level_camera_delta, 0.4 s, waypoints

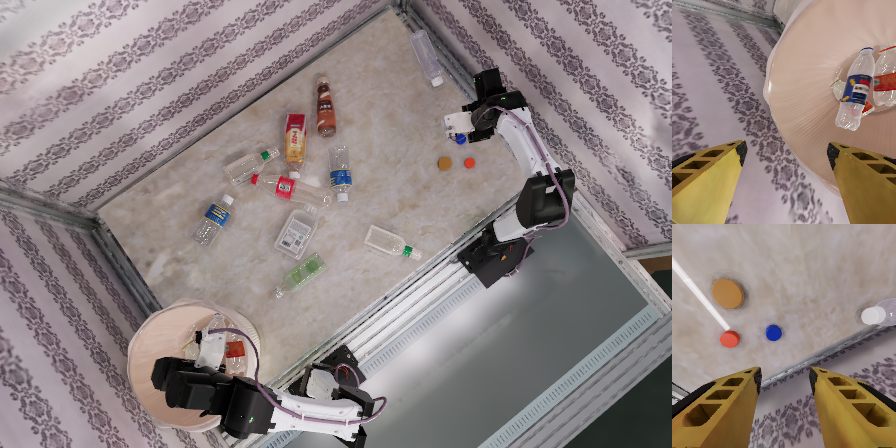R 375 1253 476, -4 98 18, -22 -18 96, 46. L -316 992 -143, -70 70 14, 68 71 -19, 78. Camera 1368, 0 99 16, 100 0 0

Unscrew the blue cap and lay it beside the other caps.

R500487500500500499501 L502470509509503512499
